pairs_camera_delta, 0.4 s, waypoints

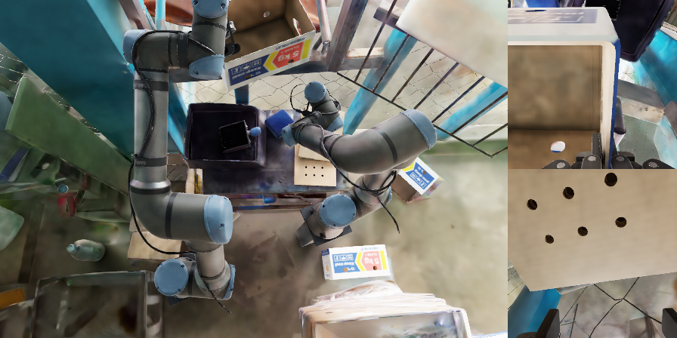R 307 -290 1519, 28 -4 96, -89 -38 25, 88. L -120 -377 1033, -9 -4 99, -92 38 -7, 5. Camera 2031, 0 -30 -95

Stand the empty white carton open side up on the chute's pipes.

R: position x=+0 y=+0 z=+0 | L: position x=+23 y=-65 z=+80 rotation rx=-0.8 ry=-0.3 rz=+1.4 grip=-5
